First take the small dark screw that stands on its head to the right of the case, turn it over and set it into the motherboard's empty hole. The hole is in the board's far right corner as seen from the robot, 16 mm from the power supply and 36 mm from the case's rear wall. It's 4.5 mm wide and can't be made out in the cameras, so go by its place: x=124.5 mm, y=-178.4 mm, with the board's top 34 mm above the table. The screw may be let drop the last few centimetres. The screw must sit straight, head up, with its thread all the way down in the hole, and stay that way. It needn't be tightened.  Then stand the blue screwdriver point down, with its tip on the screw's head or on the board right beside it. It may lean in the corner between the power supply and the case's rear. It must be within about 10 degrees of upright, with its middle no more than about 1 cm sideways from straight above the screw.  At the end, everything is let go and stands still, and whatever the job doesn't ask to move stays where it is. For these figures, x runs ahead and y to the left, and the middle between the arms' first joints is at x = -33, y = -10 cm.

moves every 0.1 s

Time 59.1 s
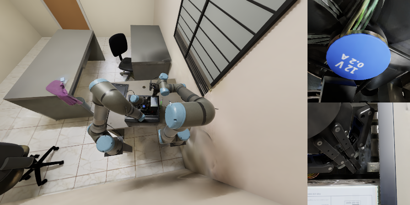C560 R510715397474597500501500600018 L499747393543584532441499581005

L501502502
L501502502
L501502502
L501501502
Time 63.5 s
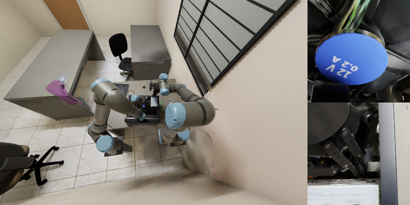C560 R511715396474597500502500600022 L500749394543585532441500581012

R515500492499506501508 L498496496
R514499493499506501500 L498496496
R514499492499506501500 L498497496
R514500492500506502500 L499497496
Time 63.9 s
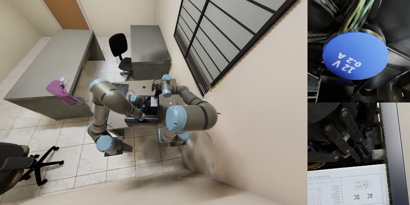C560 R517715393473596501510501600027 L500747393543584532441500581012

R514500492500507502500 L498497496
R514500493500507501500 L498497496
R514499493500506501500 L498497496
R515499493499506501500 L499497496
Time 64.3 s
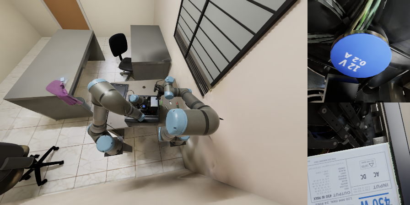C560 R522714391471596504518502598027 L499746392543584531441500581012

R514499492499506502500 L499497496
R514500492499506501500 L498497497
R514500492500506501500 L498497496
R514500492500506501500 L499496496
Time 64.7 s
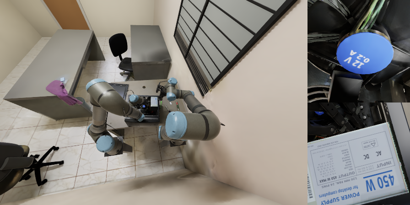C560 R527714388470595505525503597027 L499745391543584531441500581012

R515500492499507501500 L499497496
R514501492499507502500 L499497496
R514501492499507502500 L498497496
R513501492500506502500 L498496496
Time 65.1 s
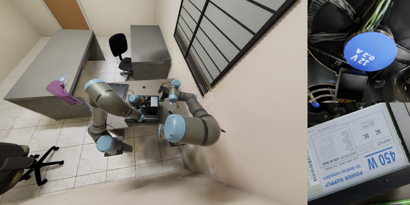C560 R532714385469595507533504594027 L498743389543584531441500581012

R513501493500505501500 L498492497
R512503494500505501500 L497488497
R511504494499505501500 L497485497
R511504494499505501500 L496485497
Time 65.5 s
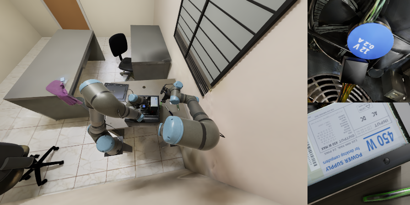C560 R537715382468595508539505592027 L497738388543584531441500581012

R511504494499505501500 L496485498
R511504493500505501500 L496485498
R511504493500505501500 L496485498
R508503495500503501500 L497489498
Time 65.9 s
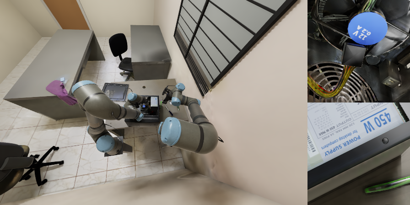C560 R541717380468594510544506589027 L496733388543584532441500581012

R508504496500503501500 L497489498
R509505495500504501500 L497489497
R511506494500505501500 L496485497
R511506495500505501500 L495485497
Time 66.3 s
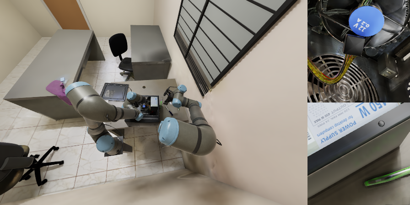C560 R544718378467594511549506587027 L495728387543584532441500581012

R511506495499505501500 L495485498
R511506494499505501500 L495485497500500501500
R511506494499505501500 L496485497
R507505495500503501500 L497489498
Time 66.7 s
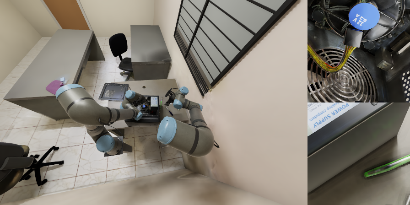C560 R548721376467594512554508584027 L494722386543585531441500581012

R508506496500503501500 L497490498499500501500
R508507495500503501500 L495489498498500502500
R511508495500505501500 L493485497498500503500
R511508495500505500500 L492486497498500503500
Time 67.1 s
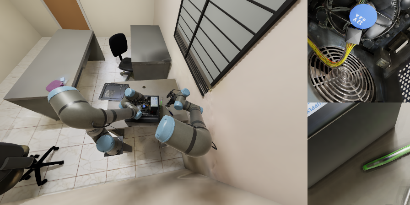C560 R551723374467593514558509581027 L492718385540587530441500581012

R511508495500505500500 L492486496499499503500
R511509494500504501500 L493486497499499502500
R511509494500505501500 L493486497499499502500
R508506496500503501500 L495490498
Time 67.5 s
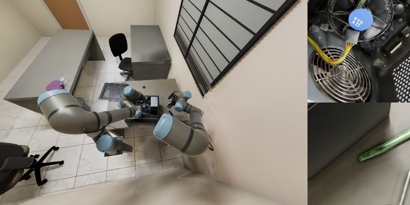C560 R555726372467593515562509578027 L489713384538588529440500580012

R507506496500504501500 L495490497498500502500
R509507495500504501500 L494489497498500503500
R510509494499505501500 L492486496498500503500
R511508495499504501500 L491487496498499503500
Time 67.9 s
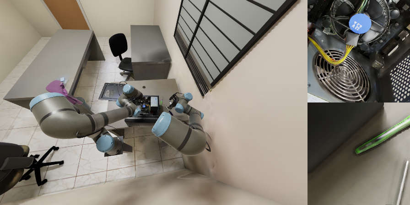C560 R558729370467593517566510574027 L487709383535590526440500580012

R511508495500504501500 L491487496498499503500
R511509494500504501500 L492487497498499503500
R510509494500505501500 L492486497498500503500
R508507496500504500500 L494490498498500503500
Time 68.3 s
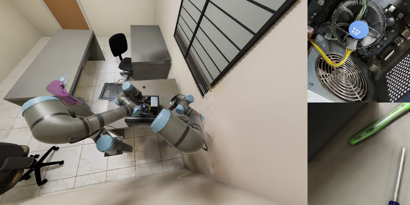C560 R562732368467593518570512571027 L484704381531592524439500579012

R508506496500504500500 L494489498498500503500
R509507496500503501500 L493490497498499503500
R511509494499504501500 L492486496498499503500
R510509494499505501500 L491487496498499503500
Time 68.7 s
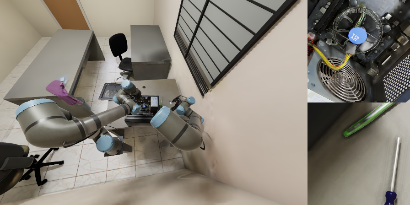C560 R565734367467592519573512567027 L481699380527594521438500579012

R510508494500505501500 L492486497498500503500
R511508494500505501500 L492487497498499503500
R510508495500504501500 L492487497498499503500
R508507496500503500500 L493490497
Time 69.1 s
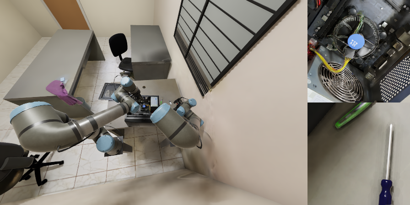C560 R569737365467592521577513563027 L478695379524595519438500578012

R507507496500503501500 L494491498499500502500
R507506496500503501500 L495492498
R507506496499503501500 L495491498499500502500
R506505497500503500500 L495492498499500502500
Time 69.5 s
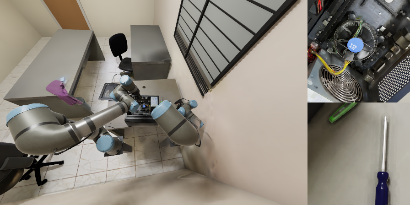C560 R571739363467592522579514560027 L476691378522596518438500578012

R506505497 L496493499498500502500
R505504497500502500500 L496494499
R505504498500502501500 L497494499499499501500
R504504498 L497495498
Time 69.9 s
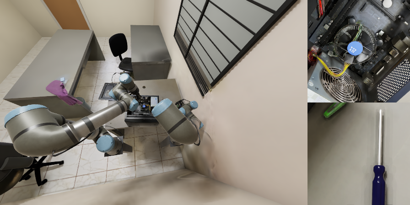C560 R573741362467592522580514558027 L475689377520597516437500578012

R504504498500502501500 L497495499499500502500
R503503498 L497496499
R503503498 L498496499
R502502498500501500500 L498498499
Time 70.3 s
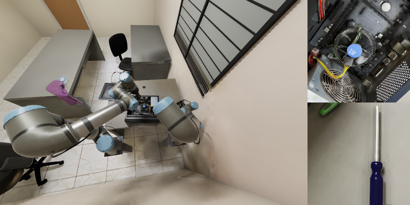C560 R575741362467592523581515557027 L474687376519597515437500578012

R502502498 L498497499500499501500
R502502499 L498498500
R502502499500501500500 L499498500
R502502499 L499498500
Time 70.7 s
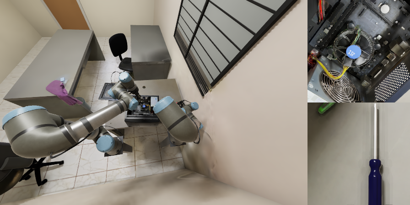C560 R575742361467592523582515556027 L473687376518597515437500577012

R502502499500502500500 L499498499499500501500
R502502499 L498498499
R502502499 L499498500
R502502499 L499499500
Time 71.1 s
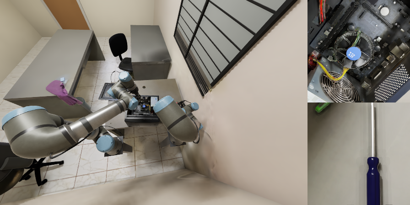C560 R576743361468592524582515555027 L473686376517597515436500577012

R502502499499501501500 L499498500
R502502498 L498498499
R502502499 L498497500499500501500
R503501499 L499497500
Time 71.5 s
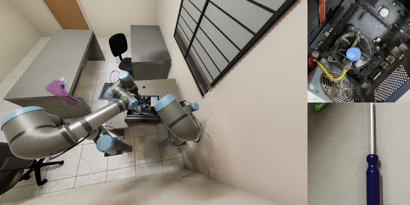C560 R577743361467592523583516554027 L472685376517598514436500577012

hold
hold
hold
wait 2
R499506501
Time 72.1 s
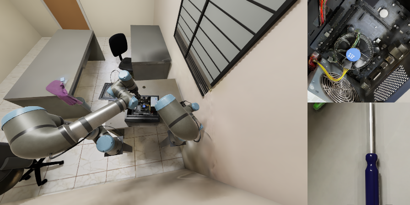C560 R577743360467592523583516554027 L472684376517598514436500577012

R498512501
R496517501
R496516501
R497513501
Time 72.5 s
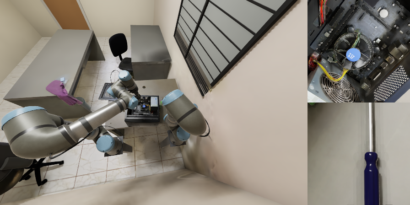C560 R576749361467592523583516554027 L472684376517598514436500577012

R498512501
R498512501
R497512501
R497511501
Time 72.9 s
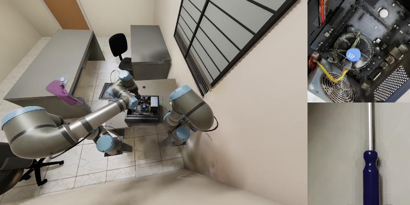C560 R576753361467592523583516554027 L472684376517598514436500577012

R497510501
R497509501
R498507501
R499507500
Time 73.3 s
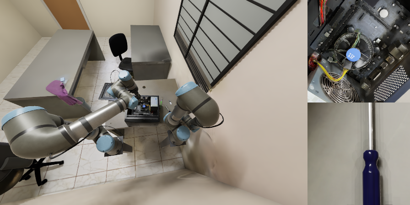C560 R575756361467592523583516554027 L472684376517598514436500577012

R499507500
R499507500
R499505500
R499505500
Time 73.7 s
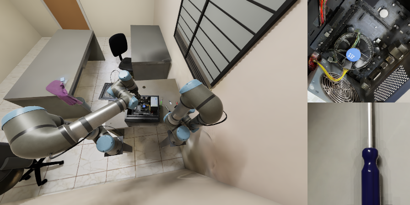C560 R575758361467592523583516554027 L472684376517598514436500577012

R499504500
R500505500
R500504500
R500504500
